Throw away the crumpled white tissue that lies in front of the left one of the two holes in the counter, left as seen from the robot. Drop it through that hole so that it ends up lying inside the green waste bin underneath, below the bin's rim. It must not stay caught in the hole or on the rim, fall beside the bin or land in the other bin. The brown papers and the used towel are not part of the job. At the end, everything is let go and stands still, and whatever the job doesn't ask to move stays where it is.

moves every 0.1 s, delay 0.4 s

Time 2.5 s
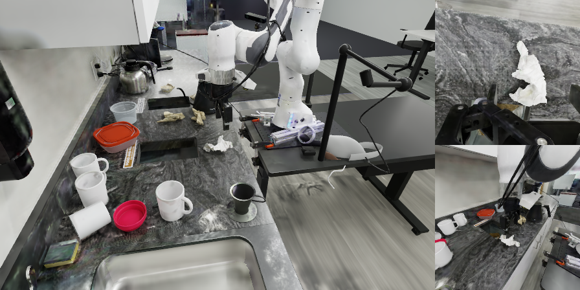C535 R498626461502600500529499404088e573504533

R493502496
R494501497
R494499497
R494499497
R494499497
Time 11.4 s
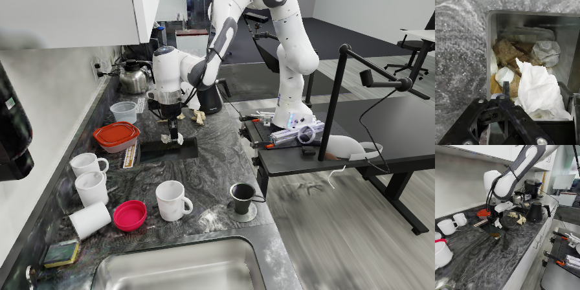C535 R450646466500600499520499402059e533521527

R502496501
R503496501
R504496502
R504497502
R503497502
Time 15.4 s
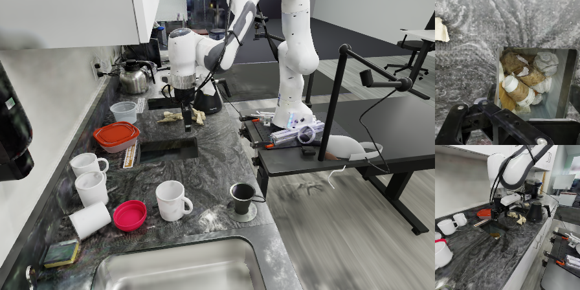C535 R464632470499600502519502402088e550511531

hold
hold
R499501498
R499501498
R499501498
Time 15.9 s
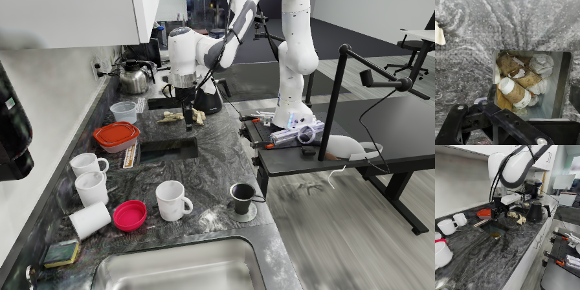C535 R465631469500600500520500402088e550510531

hold
hold
hold
hold
hold
hold
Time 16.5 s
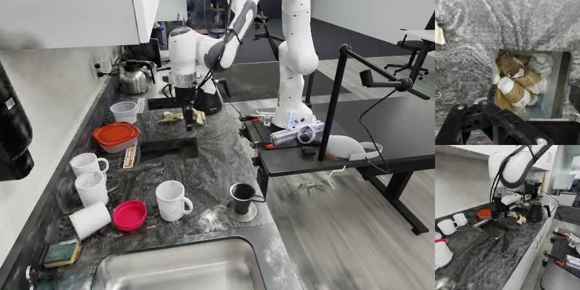C535 R464631469500600500520500402088e550510531

hold
hold
hold
hold
hold
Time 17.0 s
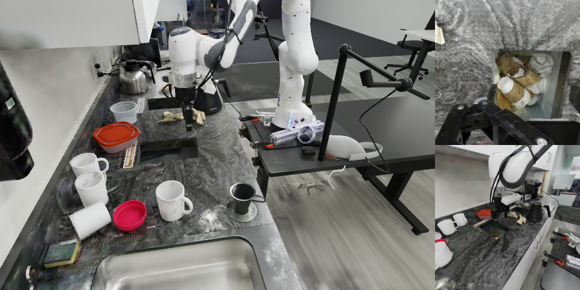C535 R464631469500600500520500402088e550510531

hold
hold
hold
hold
hold
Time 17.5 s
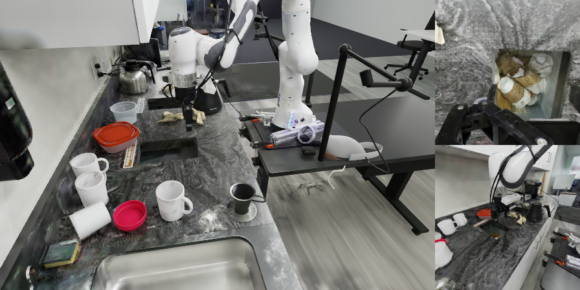C535 R464631469500600500520500402088e550510531

done
